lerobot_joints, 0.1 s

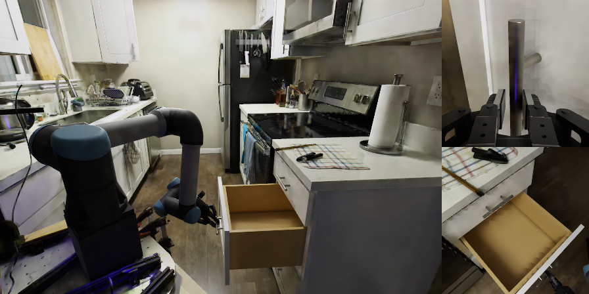R joints -169 1 100 -208 -136 -36, 493 53 -360, 33 -67 -66, 50 -47 73, 17. Camera -123 -589 373, 68 65 -34, 69 -72 -1
{"j1.pos": -168.9, "j2.pos": 1.4, "j3.pos": 99.6, "j4.pos": -207.8, "j5.pos": -136.3, "j6.pos": -36.0, "grip.pos": 20}

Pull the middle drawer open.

{"j1.pos": -167.2, "j2.pos": 0.9, "j3.pos": 100.9, "j4.pos": -206.8, "j5.pos": -136.8, "j6.pos": -33.7, "grip.pos": 21}
